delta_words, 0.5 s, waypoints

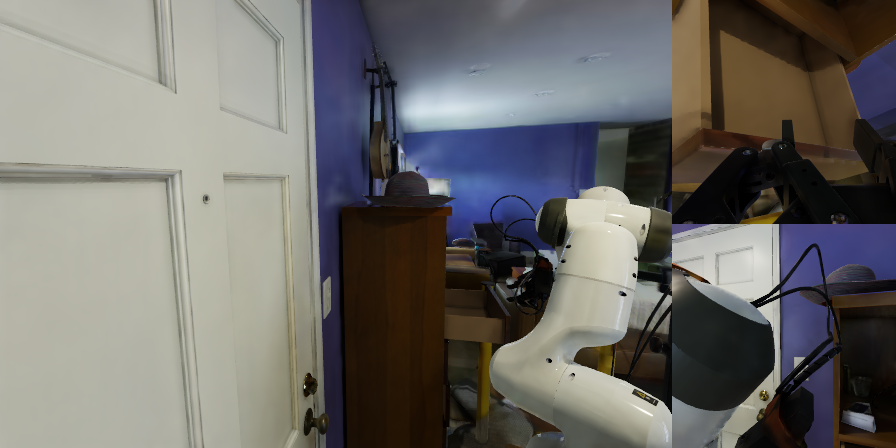R 636 430 1162, -55 43 72, 32 -68 66, 48. Camera 101, 0 13 99, 100 3 0

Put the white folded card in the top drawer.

R left 173 up 27 away 67 tipnear 10 ccw 33 tipright 10 close 1
